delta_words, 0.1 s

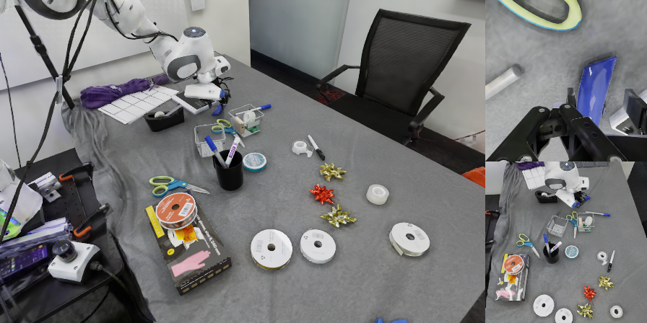R -137 587 999, 8 95 29, -96 0 28, 54. Camera 618, -3 67 74, 100 5 0

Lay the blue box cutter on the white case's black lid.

R right 4 down 10 away 8 cw 1 open 1
